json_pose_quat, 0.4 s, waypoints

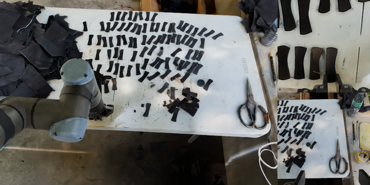R 380 -358 413, 49 0 -87, 0 -100 0, 88. L 388 168 22, -3 0 -100, 7 -100 0, 17. Camera 147 1 753, 43 3 -90, 6 -100 0
{"right": {"position": [0.380, -0.358, 0.413], "rotation": [0.001, -0.968, 0.001, -0.252], "gripper": 0.088}, "left": {"position": [0.388, 0.168, 0.022], "rotation": [0.001, -0.999, -0.036, 0.017], "gripper": 0.017}}

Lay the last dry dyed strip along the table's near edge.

{"left": {"position": [0.388, 0.168, 0.017], "rotation": [0.000, -0.999, -0.035, 0.021], "gripper": 0.032}}
